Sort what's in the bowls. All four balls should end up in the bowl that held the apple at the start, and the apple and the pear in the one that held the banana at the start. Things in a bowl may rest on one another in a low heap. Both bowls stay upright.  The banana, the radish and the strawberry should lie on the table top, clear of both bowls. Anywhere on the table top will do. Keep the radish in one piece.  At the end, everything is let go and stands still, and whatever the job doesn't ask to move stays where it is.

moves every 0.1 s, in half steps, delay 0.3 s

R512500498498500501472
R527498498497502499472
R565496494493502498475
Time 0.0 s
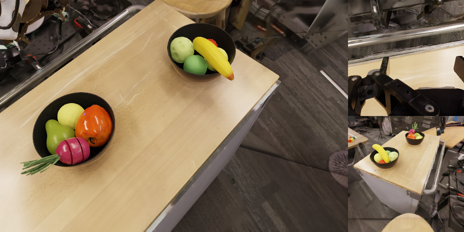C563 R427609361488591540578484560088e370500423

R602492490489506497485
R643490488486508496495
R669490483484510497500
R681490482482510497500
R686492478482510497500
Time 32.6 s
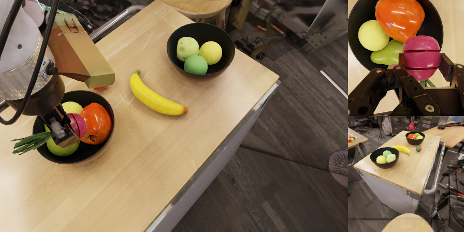C563 R449608299494600502553505415050e395512400

R502504493
R502508493
R503508495
R501506497
hold
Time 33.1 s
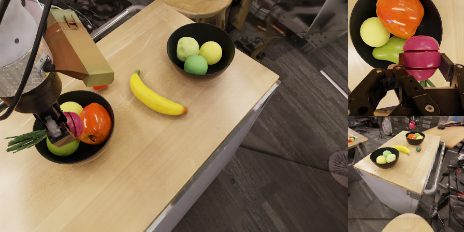C563 R449606299493600502552506414050e395512400

hold
hold
hold
hold
hold
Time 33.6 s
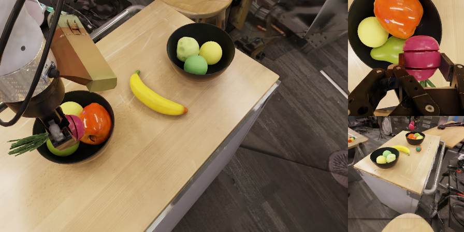C563 R449607298492600502551506414050e397513399

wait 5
R511502503501498496490
R524504503502496493490
R556514505505492484490
R587522503509488476490
R625536498514480466490
R649550488517476461490
R652564483521474455490
R645574481523472455490
R620580480517480467490
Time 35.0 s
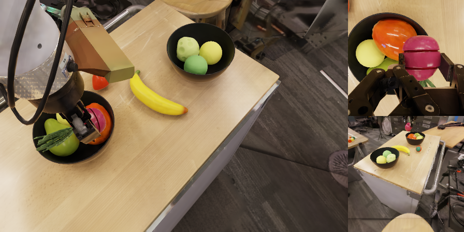C563 R462608302503600508557505418050e399515397

R599580483510488480490
R576574488505494490490
R561568495502496493490
R544558492500498494490
R530552490498500494490
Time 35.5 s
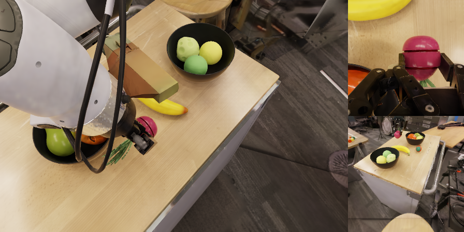C563 R484621303521596520567502425050e406526388

R524546488498500494490
R520540489498500494490
R517530488498500492490
R517522486498500492490
R514516485498500492514
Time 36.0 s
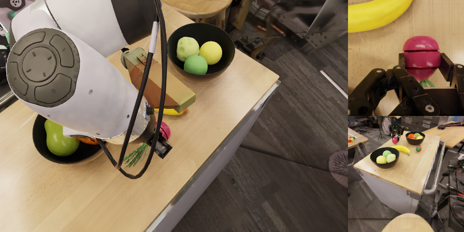C563 R489629304520595522568503427050e410531385

R512514486498500494512
R510514486498500494512
R510514486498500494506
R508514487
R505512490
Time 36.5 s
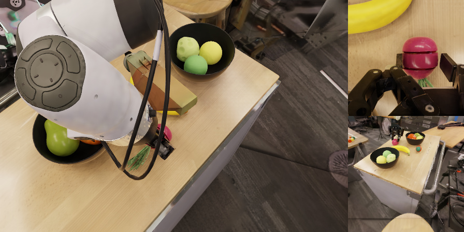C563 R490631304521595522568502427059e411532385

R502506493
hold
hold
hold
hold
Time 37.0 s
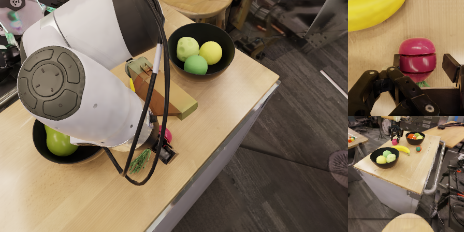C563 R491633303523595522568500427062e411534384

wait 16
R496488501
R493478498
R479452494
R465428488
R443420487501492502521
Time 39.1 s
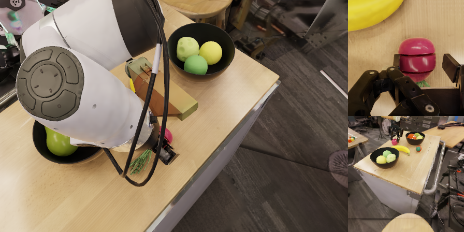C563 R492633302523595521568500427062e411533383

R427420490501482502521
R412434495503458503518
R405446497506436506509
R396456498509422508500
R394460492509416508500
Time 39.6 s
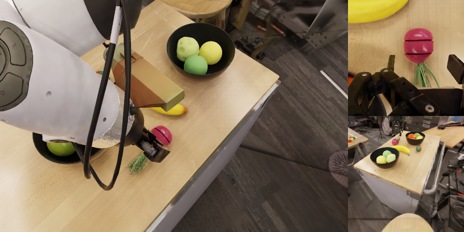C563 R485621301524594524571500430078e407529384

R398466489507418508500
R398472484505420509500
R423484483502436508500
R444492482502450506500
R471500482499470504500
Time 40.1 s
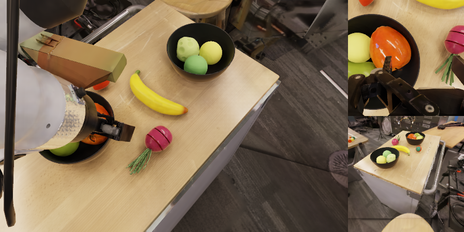C563 R464610303506592538595505470083e402528381

R486504482497482505500
R494508481497490505500
R496508480497492505500
R496508480497494505500
R496506480497496505500
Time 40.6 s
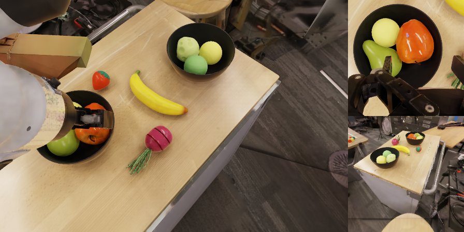C563 R455608304497592540600506494083e401529380

R499506484
R500504487
R499500492
hold
hold
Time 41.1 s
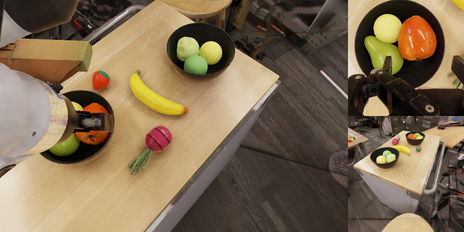C563 R455609302494592539600508496083e401531379

hold
hold
R499500504
R499500504
R499500504
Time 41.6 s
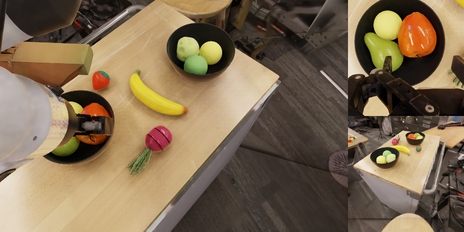C563 R455609301494592539600509496083e402532378

hold
hold
hold
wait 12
R501502497
R503502497
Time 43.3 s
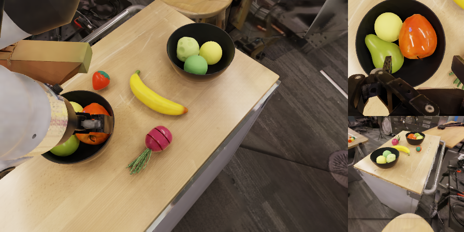C563 R455608302494592539600508496083e402532378

R503514501500510506500
R500524506501520510500
R499546515506536517500
R498564520509546520500
R499570521507538517500
R502570518505526509500
R503560516501514504500
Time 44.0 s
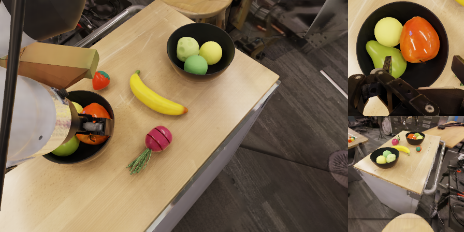C563 R454611304492591542598514487083e402531378

R506546513500510500500
R506536513500508500500
R506530513499508498500
R504526513499508498500
R504526513499508498500
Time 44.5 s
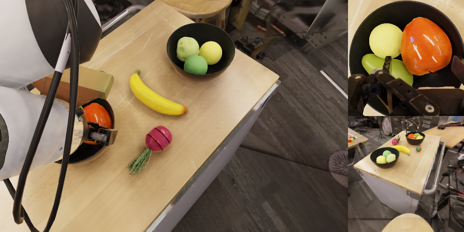C563 R453623308491589545595521477083e403532379

R504528511499506498500
R505532509501506497500
R504534507501506497500
R504536505501506497500
R505530503
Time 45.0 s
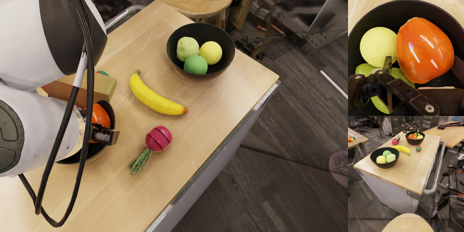C563 R453628310492589544595520477083e403531380

R503528503
R503528503
R503526503
R503528503502504499460
R503528503502504499460
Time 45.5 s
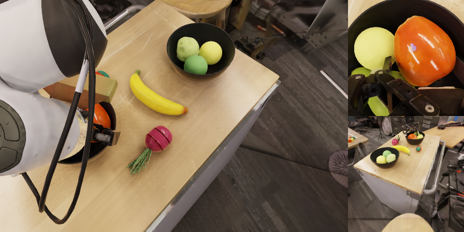C563 R453629310493590544595520476083e403530380

R502528506503504501460
R500530506503504501460
R499530504503504501460
R499530504503504501460
R499520504503504501460
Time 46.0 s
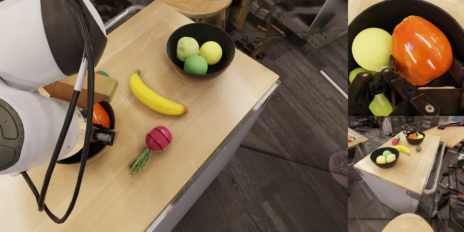C563 R453629310493590543595519475072e403530380

R499510503
R500494500
R499476498
R499446496
R499416496
R506394500
R516386503
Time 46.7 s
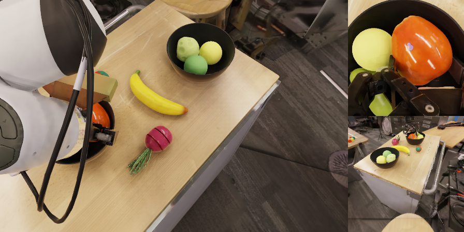C563 R453628310493590544595519475072e403530381

R521408506
R521436506
R516466503
R510486499
R505494496
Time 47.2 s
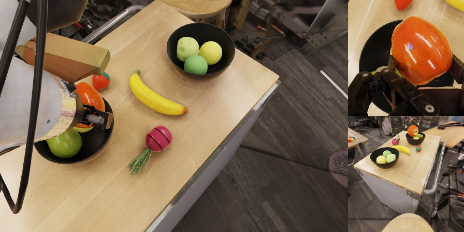C563 R454612311494590544595518475072e401526383

R504496492
R504496492
R504496492
R503496491
R505498490
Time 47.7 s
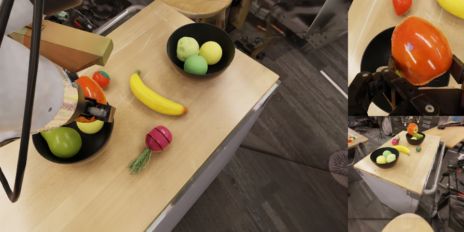C563 R455610312494590544595518475072e401525384

R508502493
R507502496
R506502500
hold
hold
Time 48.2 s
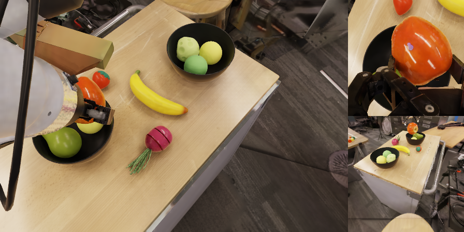C563 R455609311493589544594520474072e402527383

R499496503
hold
hold
hold
hold
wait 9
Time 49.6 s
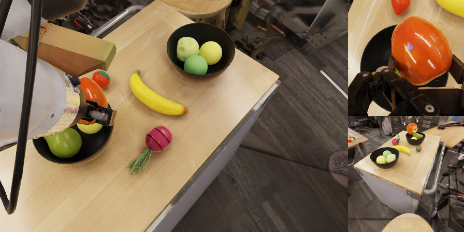C563 R456609311493589544594520474072e402528382

R499502503
hold
hold
hold
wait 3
R508494506497498499490
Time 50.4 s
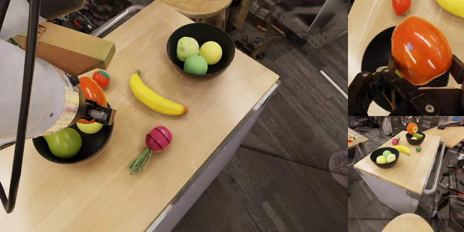C563 R456609311493589545594520474072e402527383

R517486513496496499490
R543466535491492497490
R563448551484490497490
R592440576477486495490
R608438593472484497490
R616456606467482496490
R617474609467482496490
R615492608467482496490
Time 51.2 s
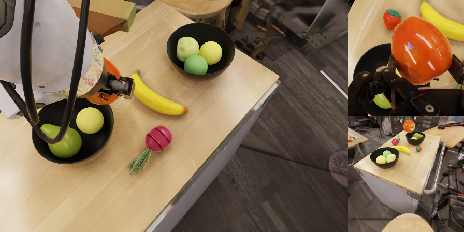C563 R467601320494592540596515479072e403522390

R613504604469484495490
R614508600468484493490
R617510597468484493490
R615518589468482491490
R615526585465480490490
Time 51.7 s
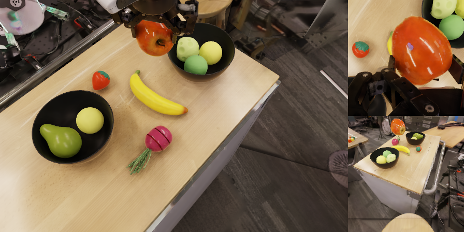C563 R493596344495597523599508488072e404515404

R594544564472486490490
R576560547479490494490
R550574520486496496490
R535584497491498499490
R522578483491500499490
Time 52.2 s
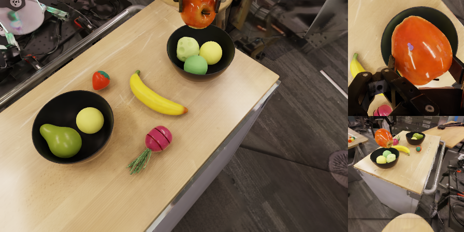C563 R514600365499600506600501499072e407514412

R516566478494500500490
R515550481494500500490
R515540481494500500490
R515526481493500498490
R515516481493500498490
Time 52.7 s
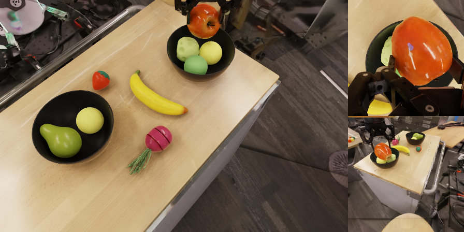C563 R518614369500600504600500500072e411516413

R515510481493500498514
R513508483494500500512
R512508484494500500512
R512508484494498500506
R512498486
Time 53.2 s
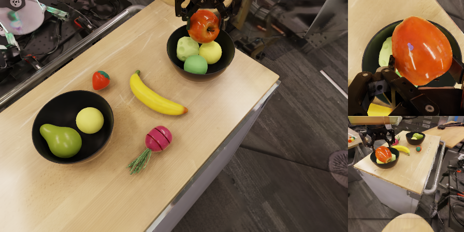C563 R518616369500600504600500500075e412516413

R511486488
R508462485
R505440482
R492432463505512503490
R478430444513524506490
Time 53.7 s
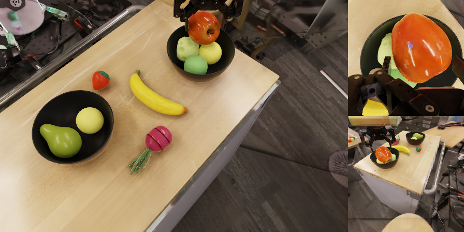C563 R519616367501600501600499501084e412517412

R469438430519538507491
R470448426525546505500
R479464442524538503500
R492478461520528502500
R505490484515516501500
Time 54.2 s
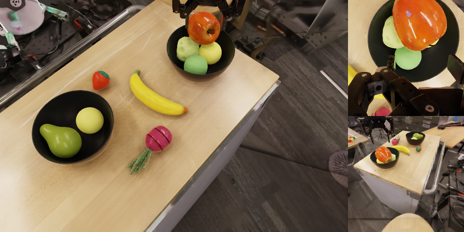C563 R516606358500600504599500488074e411517410

R513496502511508501500
R514496510509504501500
R512494511509502501500
R510492511509500501500
R510492511508500499500
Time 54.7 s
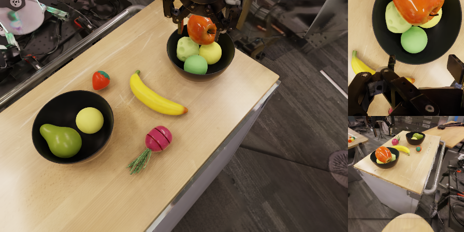C563 R513603350501599510596502473073e411518406

R508494506
R505496503
hold
hold
hold
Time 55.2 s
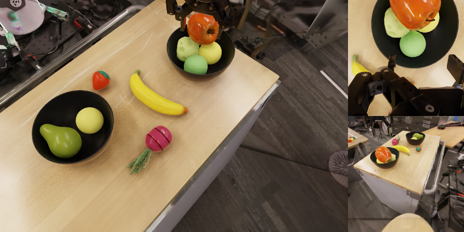C563 R514602352501599513596503472073e412519406

hold
hold
hold
hold
hold
hold
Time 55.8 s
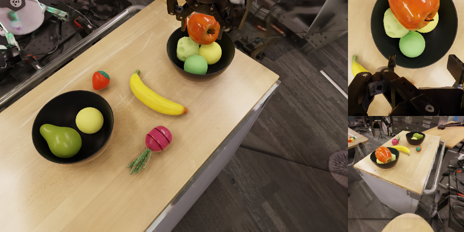C563 R514602351501599514596503472073e412520405

hold
R496514501
R496528499
R495566497497500503500
R495600497
R497618497
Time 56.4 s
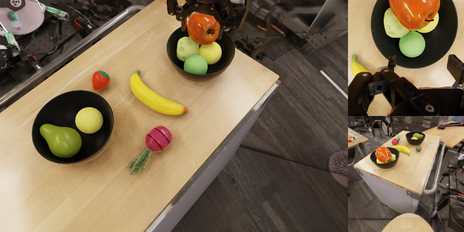C563 R514603351500599514596503473073e413520405

R497622497
R496598499
R496572501
R499550504
R500540506
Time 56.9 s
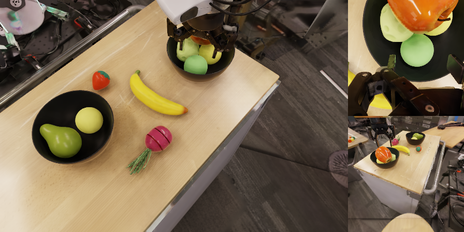C563 R513620351498599514596506473073e415523404

R502536506
R502538506
R501528504
R501520502
R501510502
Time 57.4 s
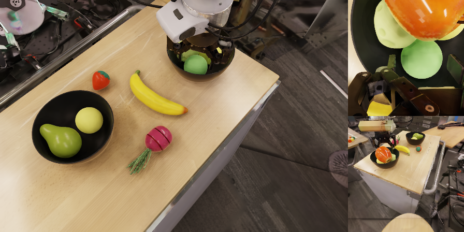C563 R513629352498599514596506473073e417525404

R503506501
R503504501497500497460
R501506502497500497460
R499504503497500497460
R497502503499500498460
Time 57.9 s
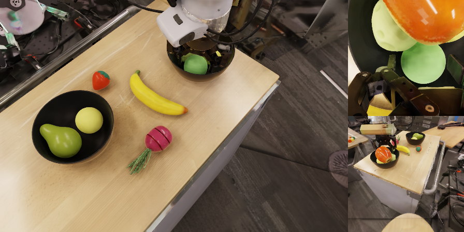C563 R513632352498599513596506473072e418525403

R495500504499500498460
R495498504500500500460
R498488501500500500460
R501480497500500500460
R503458495
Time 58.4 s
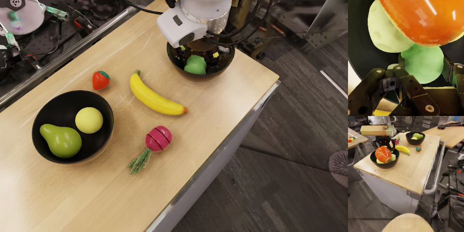C563 R514633352499599512596504473050e418525404

R504436494
R503406495
R501384496
R500370494
R500366494
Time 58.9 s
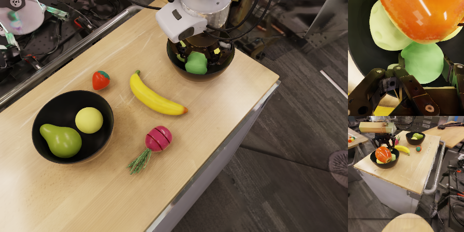C563 R514628352501599511596502473050e416523404

R494376487
R488388483500502506490
R483420478500504506490
R482446476500504506490
R485472480500504506490
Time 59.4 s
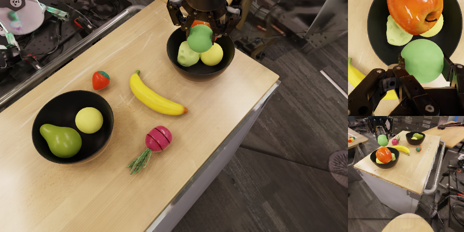C563 R514606352502599512597501474050e412519406

R491486484500502506490
R494492489498502507490
R497492490498502507490
R497492490498502507490
R497492490498502507490
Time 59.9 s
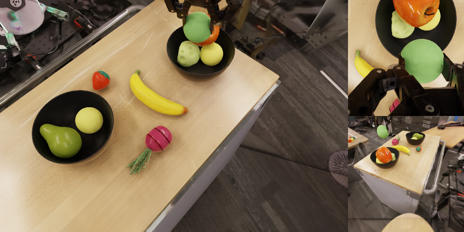C563 R512598350502599513596501473050e410517407

R499494490498502507490
R503498489
R505502490
R506506492
R503506495
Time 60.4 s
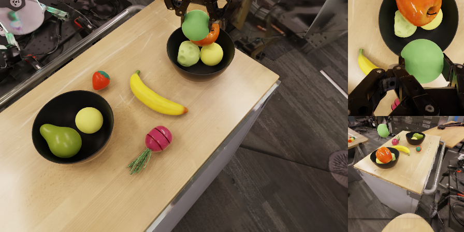C563 R511596350500599512596504473050e410518406

hold
hold
R499496503
R499496503
R499498503
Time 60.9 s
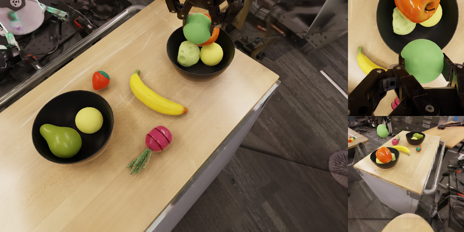C563 R512597349499599512596505472050e412519406

R499498503
R497498503
R497498503
R497498503
R497498503
R497498503
R497498503
R497498503
R499500503
R499500503
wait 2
R487504494499492498490
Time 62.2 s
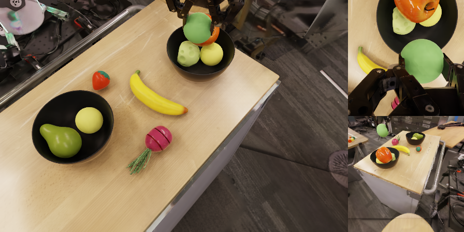C563 R512597349499599512596504472050e411519405

R477506486499486498490
R447514460497466497490
R420520435492450496490
R393526408491432492490
R376530395490420489490
R364534390489412487490
R359534390489408485490
R361534394489406485490
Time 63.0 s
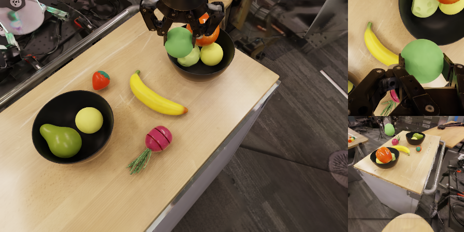C563 R500599339497599510600504497050e407516404

R361532394491406484490
R373538400490406482490
R385542405492404482490
R412554423494422483490
R433564435497440484490
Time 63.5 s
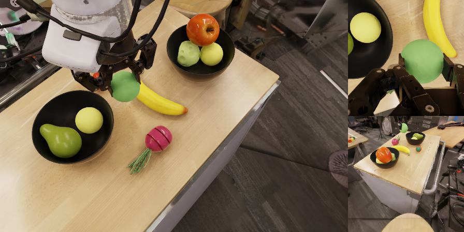C563 R473606317500600505586497551050e396512402

R464576455498462486490
R486584464497478490490
R505578475498488492490
R515568481496494493490
R519552481496496493490
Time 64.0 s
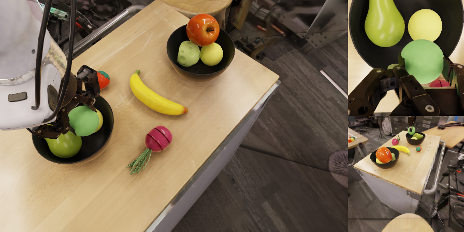C563 R454616305504600505559493581050e391512398

R520542483496496493490
R517534488498496494490
R515526487498498494490
R513520487498498494515
R512518486498498494515
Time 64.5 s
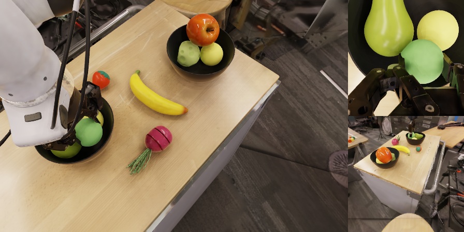C563 R454626304505600505556493582050e393514395

R512516486498498494515
R512516486498498494509
R510510486496498495500
R506504487
R503500491
